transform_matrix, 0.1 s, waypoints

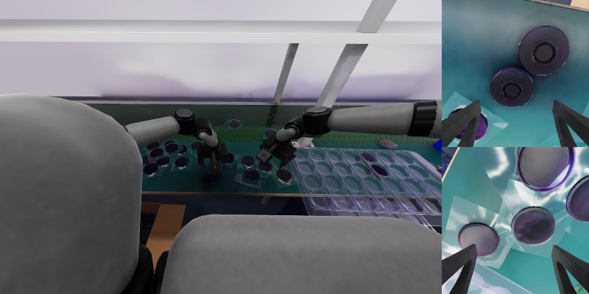R 433 -150 77, 1 0 -100, 78 63 0, 74. L 421 96 58, -2 0 -100, -16 99 0, 70. Base. Camera 62 62 527, 70 1 -71, 1 -100 0
right matrix: -0.627 0.779 0.007 0.433 0.779 0.627 -0.004 -0.150 -0.008 0.003 -1.000 0.077; gripper: 0.074
left matrix: -0.987 -0.158 -0.022 0.421 -0.158 0.987 -0.001 0.096 0.022 0.003 -1.000 0.058; gripper: 0.070
base: 0.000 0.000 0.000

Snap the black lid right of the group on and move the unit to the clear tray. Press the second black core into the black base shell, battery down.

right matrix: -0.601 0.799 0.006 0.425 0.799 0.601 -0.008 -0.175 -0.010 0.000 -1.000 0.075; gripper: 0.075
left matrix: -0.984 -0.178 -0.002 0.426 -0.178 0.984 0.000 0.099 0.002 0.001 -1.000 0.053
